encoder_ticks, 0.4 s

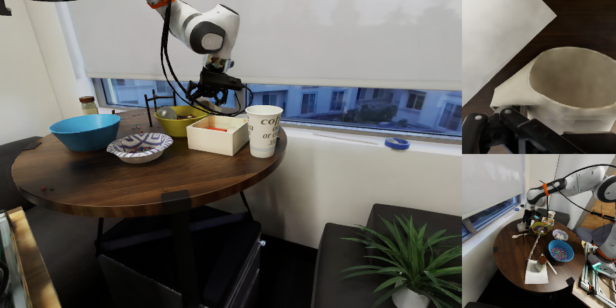R joints 8 34 2 -88 26 122 -67, 686 200 34, -4 40 -92, -88 42 22, 87. Camera 144 -484 252, 64 64 -42, 70 -71 -2
2138,2440,2069,1051,2346,3433,1282,87

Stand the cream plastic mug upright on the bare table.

2139,2435,2070,1038,2353,3452,1278,88
